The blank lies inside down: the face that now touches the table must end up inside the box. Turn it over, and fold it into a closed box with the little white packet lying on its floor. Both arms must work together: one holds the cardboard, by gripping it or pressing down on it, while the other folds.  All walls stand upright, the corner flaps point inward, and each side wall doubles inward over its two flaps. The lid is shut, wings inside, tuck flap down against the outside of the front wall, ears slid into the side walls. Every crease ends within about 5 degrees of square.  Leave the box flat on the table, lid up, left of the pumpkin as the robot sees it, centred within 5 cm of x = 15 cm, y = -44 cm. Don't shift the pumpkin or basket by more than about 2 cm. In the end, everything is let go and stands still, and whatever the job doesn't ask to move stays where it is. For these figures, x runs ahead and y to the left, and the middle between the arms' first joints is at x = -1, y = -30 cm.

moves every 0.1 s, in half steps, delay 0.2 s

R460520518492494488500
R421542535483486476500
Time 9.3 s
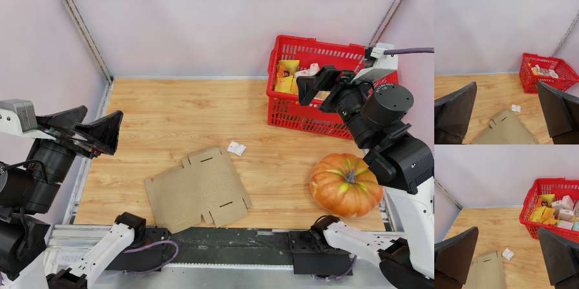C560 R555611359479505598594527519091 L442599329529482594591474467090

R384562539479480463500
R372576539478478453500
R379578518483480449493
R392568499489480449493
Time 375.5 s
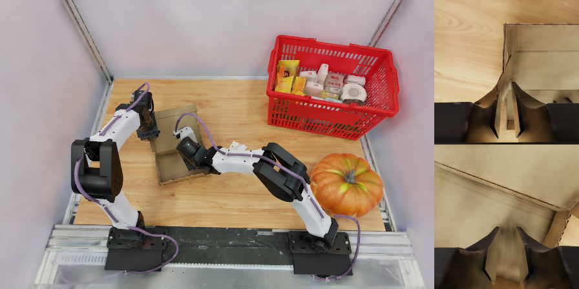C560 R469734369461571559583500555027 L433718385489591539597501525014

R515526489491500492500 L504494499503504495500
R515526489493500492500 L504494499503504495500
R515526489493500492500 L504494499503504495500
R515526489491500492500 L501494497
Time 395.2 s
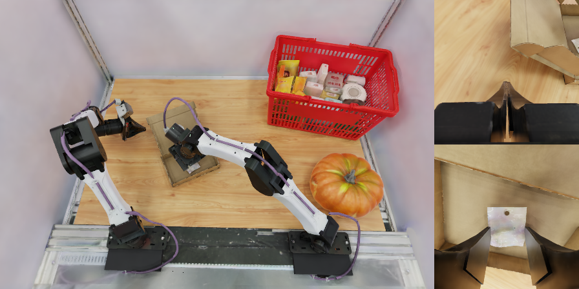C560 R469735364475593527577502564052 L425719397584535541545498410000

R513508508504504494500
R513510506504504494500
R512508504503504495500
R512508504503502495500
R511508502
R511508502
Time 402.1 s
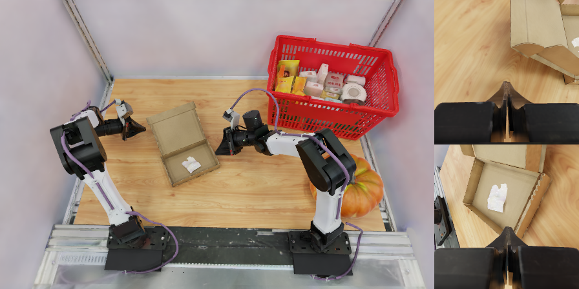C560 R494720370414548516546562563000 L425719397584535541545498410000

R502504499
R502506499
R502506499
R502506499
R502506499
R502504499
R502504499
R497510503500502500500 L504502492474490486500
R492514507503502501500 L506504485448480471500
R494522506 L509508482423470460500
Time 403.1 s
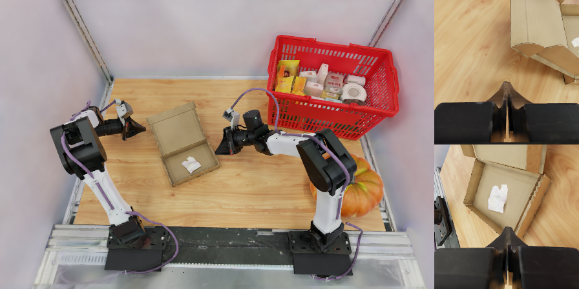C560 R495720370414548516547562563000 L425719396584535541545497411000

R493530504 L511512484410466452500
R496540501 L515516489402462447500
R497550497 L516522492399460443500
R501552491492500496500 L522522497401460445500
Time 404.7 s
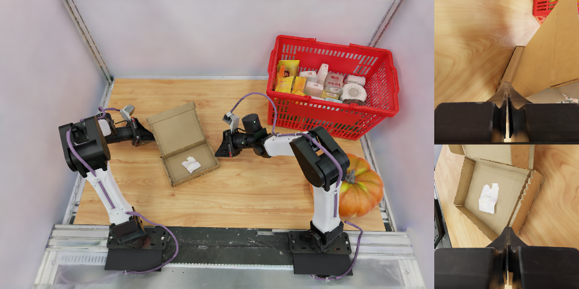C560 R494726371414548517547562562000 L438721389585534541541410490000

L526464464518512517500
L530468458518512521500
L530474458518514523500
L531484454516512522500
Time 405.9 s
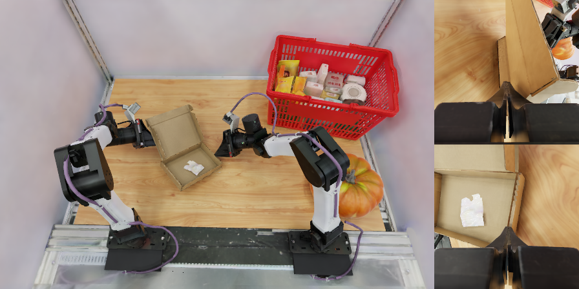C560 R494726371414548518547562562000 L446709375582540540554422468000

L505512496
L505510496
L504508499
L502506499
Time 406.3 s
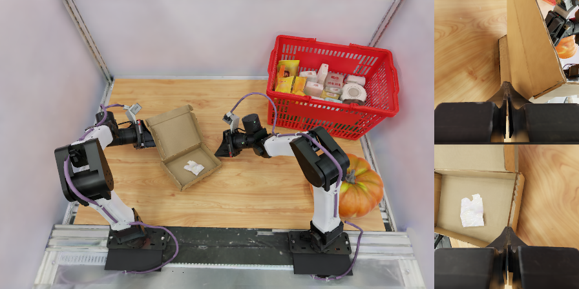C560 R494726371414548518547562562000 L446709375582542539555423467000

L500504500
hold
hold
R499502496 L494508496496496495500
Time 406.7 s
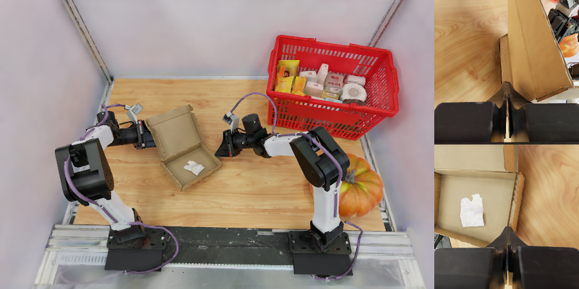C560 R494726371414548518547562562000 L447710375582543539556424466000

R497500497 L491516492496492493500
R496500495 L486524490492488490500
R494500494 L482524496494486487500
R493500492 L475520502496484487500
R491500492 L474520505497482484500
R489500491 L478522503496482482500
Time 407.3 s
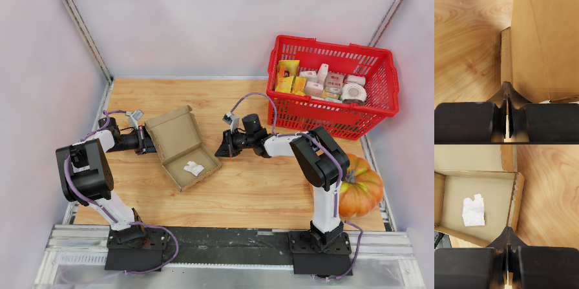C560 R494727371414548517548562562000 L446715371581543539555421472000

R486498490 L480520505497482480500
R484496491 L483514506499484479500
R485496492 L485510507499486479500
R485498492 L488506508500488481500
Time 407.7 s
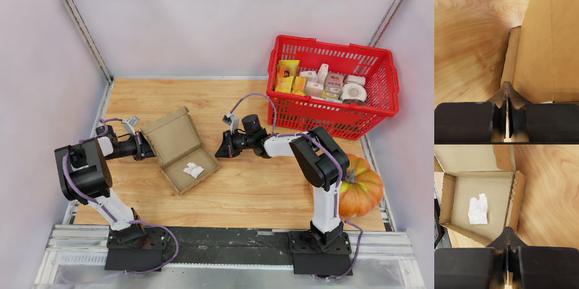C560 R494727370414549517548562562000 L443721370579542544554418481000

R485498492 L488504508501488483500
R487498492 L487502513500488481500
R487498494 L487500517499486479500
R487498494 L489494518502490480500
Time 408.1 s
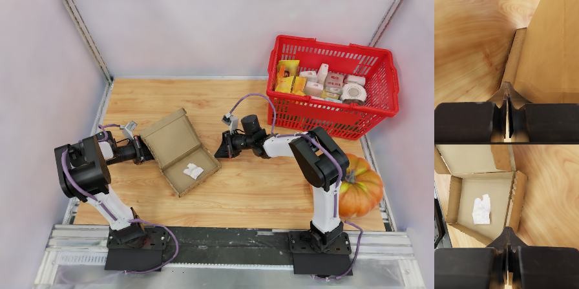C560 R494727370414549517548563562000 L442724369578540547552416486000

R488492496 L489492518502490482500
R490486495 L489488518503492484500
R490480495 L489490516503490484500
R492474494 L489494516501490483500
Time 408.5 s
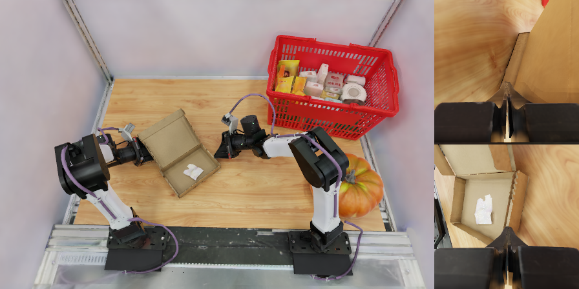C560 R493727370414549517548563562000 L441726370578538550549413489000

R492474496 L489492512501492485500
R492474496 L490488514502496487500
R492476496 L491486510505496490500
R492474496 L492486509505498490500
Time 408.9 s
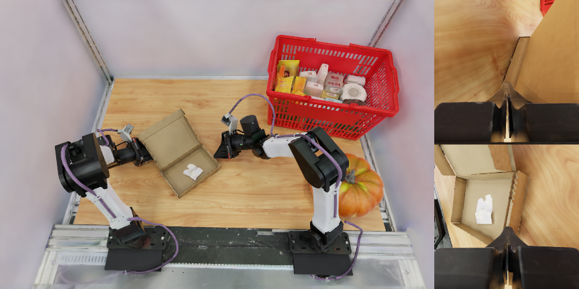C560 R493727369415549517548562561000 L441727371577536552547412492000

R492474496 L491486510506498492500
R493476498 L492486507503498491500
R493476504506500504500 L492488507504498492500
R495478510506500504500 L496490506
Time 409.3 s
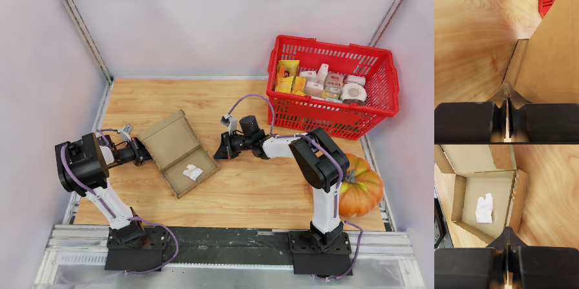C560 R493727368415551516549563561000 L440726372578534553545411492000

R496482512506502504500 L497494505
R496488512506502504500 L499496504
R497490509506502504500
R497492509505500503500
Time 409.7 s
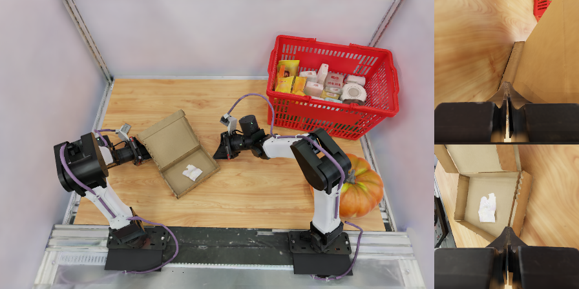C560 R493725368415550516548563561000 L440725372578531554542410491000

R497494509
R498496507
R498496507
R499496504
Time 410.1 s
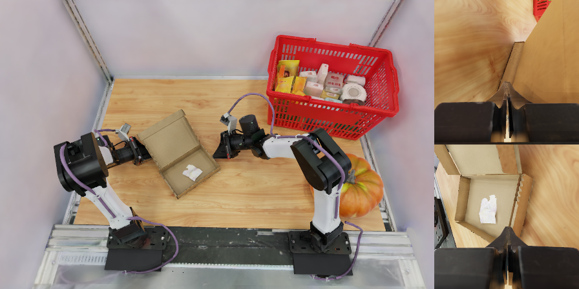C560 R492724368414549517548562562000 L440725372578531554542410491000

R499496504
R499496504
R499498504
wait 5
R509508495508496485500 L491508503495498497500
R514512491518490471500 L482514508491496497500
R508500493529486461500 L471506514491494497500
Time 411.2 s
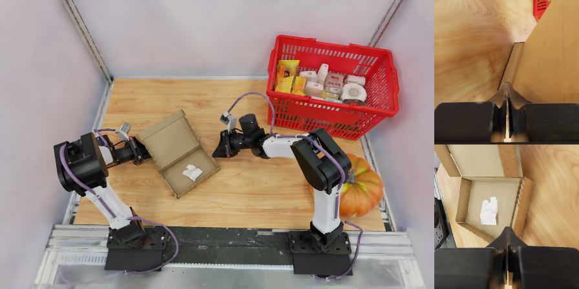C560 R492724369414549517548562563000 L440725373578531554542410491000

R497484491540482457500 L464494512492492496500
R482482483546478455500 L470484504497492497500
R476492479549476452500 L477482499497492499500
R469512470545476453500 L490486491
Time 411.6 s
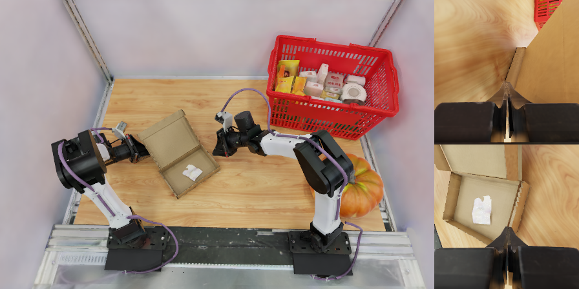C560 R490720370421557521550541576000 L434725376576532556541409496000

R463524464544476456500 L499484490
R468536467538480462500 L502484493
R473548475531484468500 L500486494
R487566486521490474500 L500488494
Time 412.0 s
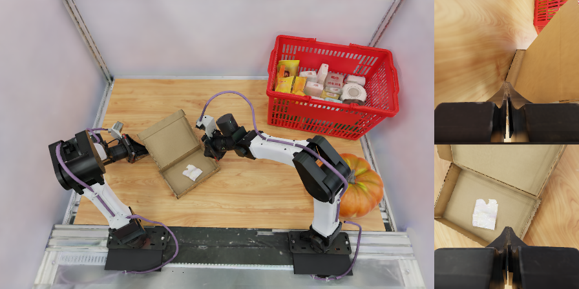C560 R481718364428564526543513589000 L433724376575532557541409498000

R496584493513494477500 L500490494
R503590495504498482500 L500490494
R506588494502500487500 L501490496
R508580491499500490500 L501496496
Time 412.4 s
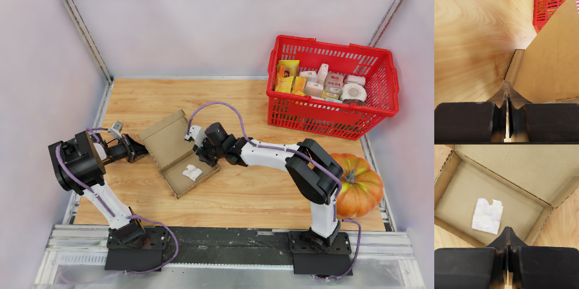C560 R479724363432568528539501592000 L433723376575532557541409498000

R511578488497500491500 L503500495
R515576482494500489500 L503504495
R516574480494500489500 L503504495
R518562479494500489500 L503504495
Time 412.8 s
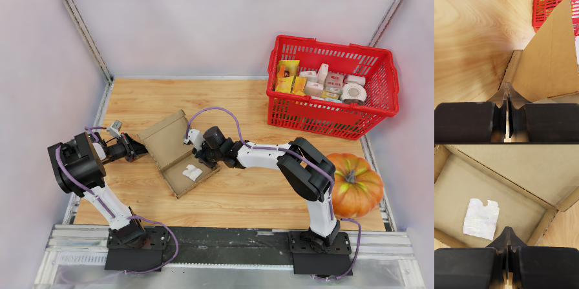C560 R478729364432568529539499592000 L433722376575532558541409497000

R516554480494500489500 L503504495
R514548480494500489500 L501504497
R514548480494500489500
R514548480492500490500
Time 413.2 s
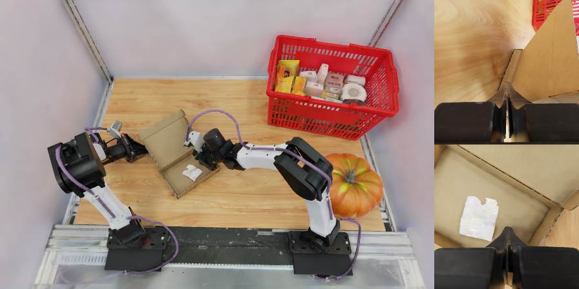C560 R478731364433568529539499592000 L433722375575532558541409498000

R514548480492500490500
R514544480493500492500
R512532485496500493500
R511524488496500493500
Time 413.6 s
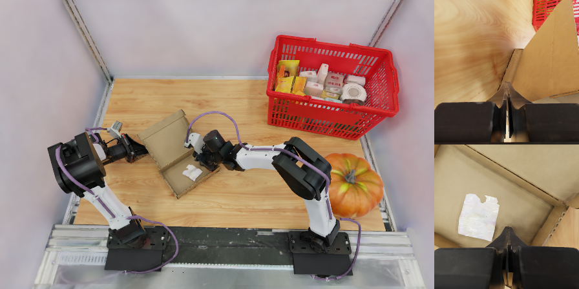C560 R479734363434569528539499592000 L433722375575532558541409497000

R513524487496500493500
R513524487494500494500
R513524487494500494500
R513524487493500492500
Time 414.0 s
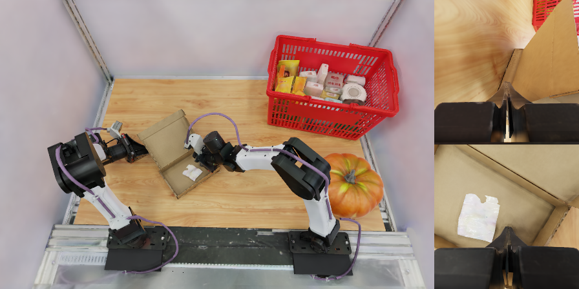C560 R479734363433568529539498592000 L433722375575532558541409497000

R513524487493500492500
R514524487493500492500
R513524487493500492500
R514524487493500492500
R514524487493500492500
R513522487493500492500 L503496497
R513524487493500492500 L506490494497500499500
R513524487493500492500 L511482488500500500500
R513522487493500492500 L515472482
R513524487493500492500 L519466475504502505500
R513524487493500492500 L523464473505504509500
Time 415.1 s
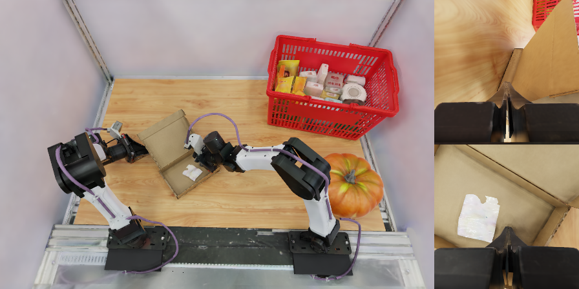C560 R479734363433568529539498592000 L434722374575532558541409497000

R513524487493500492500 L525466468504506513500
R513522487493500492500 L526470466506506517500
R514524487493500492500 L530474464505506521500
R513524487493500492500 L534480463506508523500
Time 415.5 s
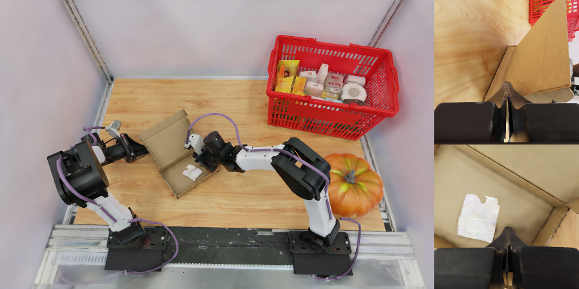C560 R479734363433568529539498592000 L435715371574532559545411492000

R514524487493500492500 L533490468503508520500
R514524487493500492500 L526498472499506517500
R513524487493500492500 L521506476496504514500
R513524487493500492500 L518508479496502512500
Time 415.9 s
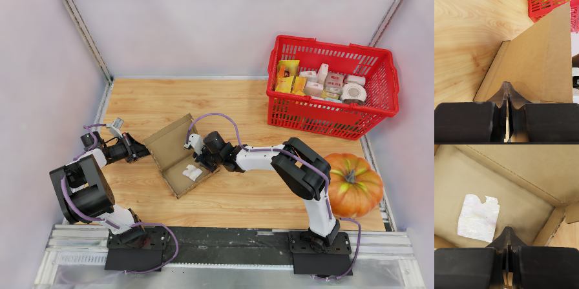C560 R479734363433568529539498592000 L439710367574535558552416484000

R513524487493500492500 L518506479498502511500
R514524487493500492500 L518504479499502511500
R513522487493500492500 L516506484499502511500
R514524487493500492500 L513508487497502509500
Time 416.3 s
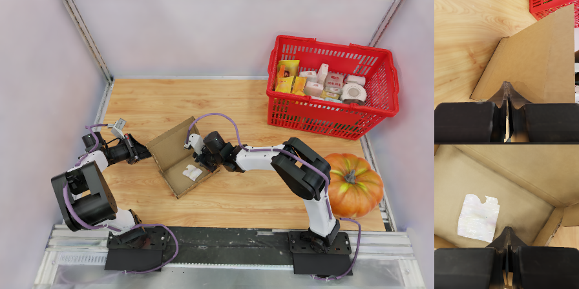C560 R479734363433568529539498592000 L441709365573536557554418483000

R513524487493500492500 L508510493496502508500
R513524487493500492500 L506512494494500506500
R514524487493500492500 L506512494496500506500
R513524487493500492500 L505512496496500506500
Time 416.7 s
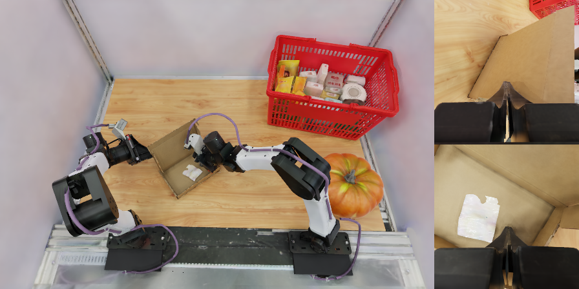C560 R479734363433568529539498592000 L442709364573537557555419482000

R513524487493500492500 L505510496496500506500
R514524487493500492500 L503506497
R513524487493500492500 L501504497
R513524487493500492500
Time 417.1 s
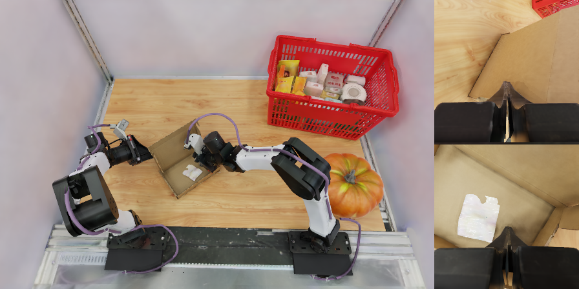C560 R478734363433568529539498592000 L442710364573540556557420483000

R513522487493500492500
R514524487493500492500
R513524487493500492500
R513524487493500492500
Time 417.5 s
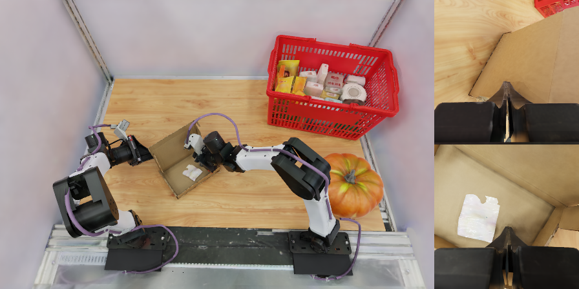C560 R478734363433568529539498592000 L442710364572541556558420484000

R513524487493500492500
R514524487493500492500
R520510483490500489500
R525498479487500486500
R525468468486500490500
R525436460487498494500
R530426456481498500500
R525418466480500511500
R516408480475504525500
R513406489468504536500
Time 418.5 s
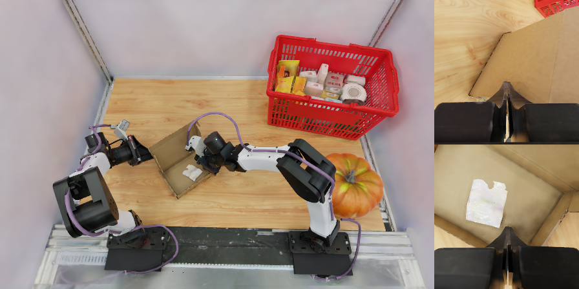C560 R483731357437574523537503593000 L442710364572541556558420484000

R522416503459510541500
R529426511452512546500
R531436523450514546500
R525440532453514550500
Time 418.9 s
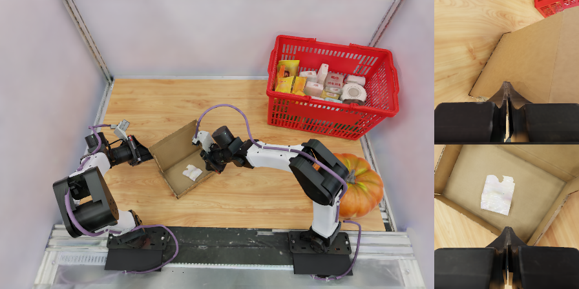C560 R488726356430570514540523588000 L442710364572541556558420484000

R511442539459514548500
R501456540464512544500
R494478534472508535500
R495496529477504527500
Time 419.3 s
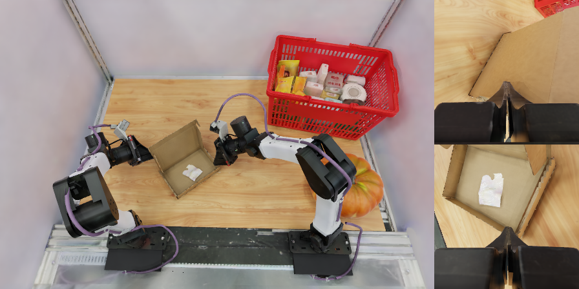C560 R493724361420560508544548576000 L442710364572541556558420484000

R493494523488502521500
R492492520495500516500
R493500517499502511500
R498508518500502506500
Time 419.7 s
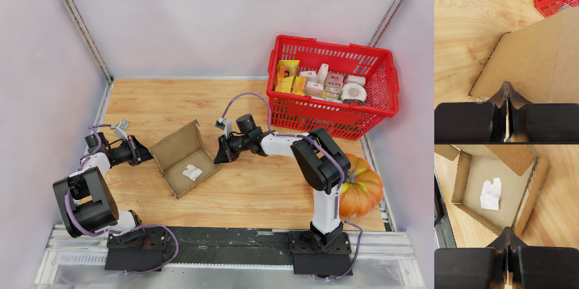C560 R493726363415553503540560569000 L442710364572541556558420484000

R503512516
R508516512
R510514511
R512514511499506496500
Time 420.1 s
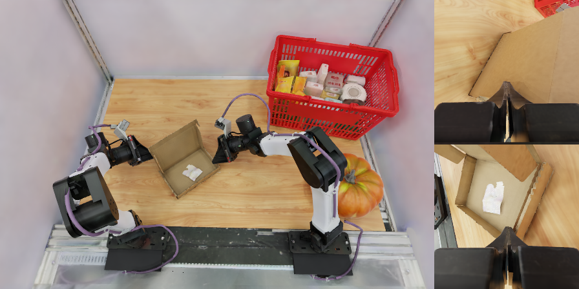C560 R491727363413549501536562570000 L442710364572541556558420484000

R513514513498506494500
R513514513498506494500
R513512513498506494500
R513512513498506494500
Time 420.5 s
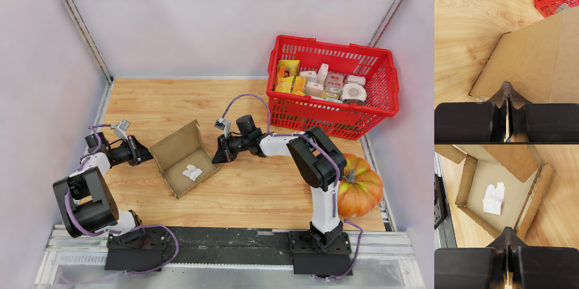C560 R491727363413549501535562570000 L442710364572541556558420484000

R512512511498506494500
R511512509498506494500
R511512509498506494500
R510512509499506496500
R510510509499506496500
R510510509499504496500
R509510508501504496500
R509510508501504496500
R510510509501504496500
R510510509501504496500
R510510509501504496500
R511510507501504496500 L506500492501500504500
R510510509501504496500 L509502484501502510500
R510510509501504496500 L517502475504502513500
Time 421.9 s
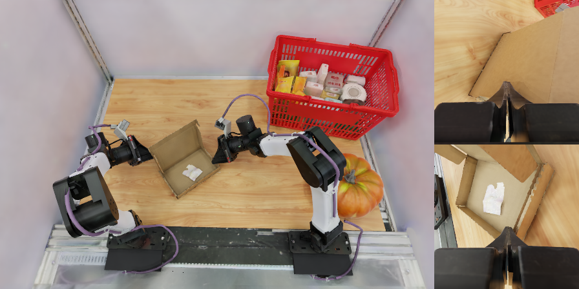C560 R491727363413549501536562570000 L442710364572541556558420484000

R510510509501504496500 L521498474506504519500
R509510508501504496500 L520502472504500518500
R509510508501504496500 L514506478501498516500
R510510509501504496500 L508514480498496513500
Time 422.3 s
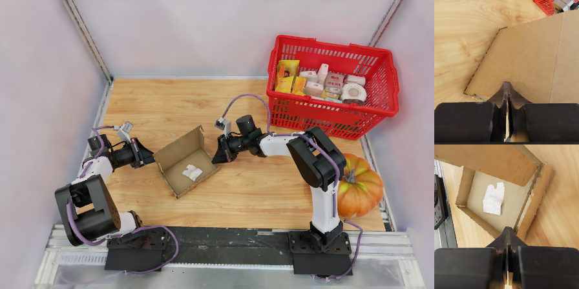C560 R491727363413548501536562570000 L446709360573541555560423478000

R510510509501504496500 L503514484497494509500
R510510509501504496500 L504514486497494509500
R510510509501504496500 L504514486497494509500
R509510508501504496500 L500510494497494509500
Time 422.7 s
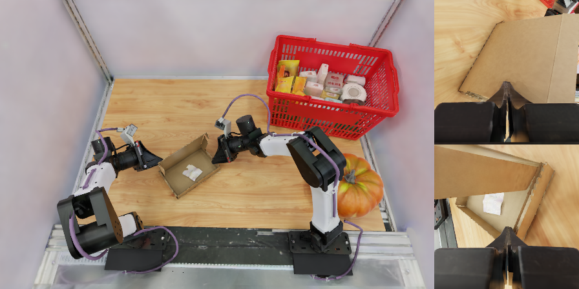C560 R491727363413548501536562570000 L448710357572542555562425476000

R510510509501504496500 L499508496496494508500
R509510508501504496500 L497508499496492508500
R510510509501504496500 L496508499496492508500
R509510508501504496500 L496508499496492508500
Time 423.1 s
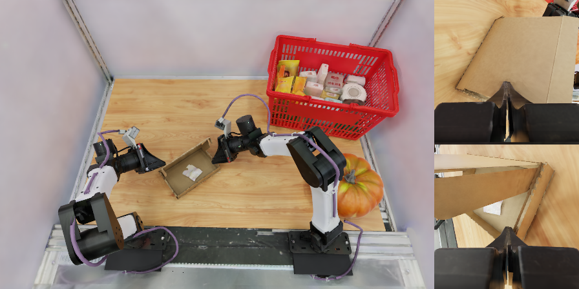C560 R491727363413548501536562570000 L450710355572543554563426475000

R510510509501504496500 L493506504497492505500
R510510509501504496500 L493506504496492506500
R511510509501504496500 L491506505497492505500
R509510508501504496500 L491506505497492505500
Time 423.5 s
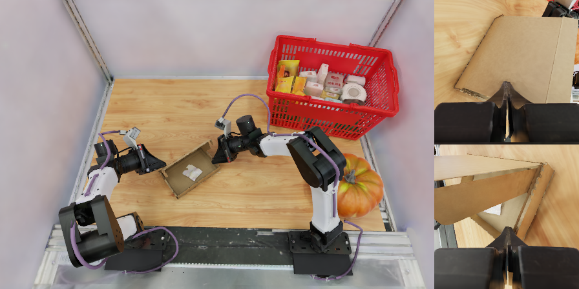C560 R491727363413548501536562570000 L450711355572543554563426475000

R510510509501504496500 L493504504497494505500
R511510509501504496500 L495502504499496504500
R510510509501504496500 L497502503
R511510509501504496500
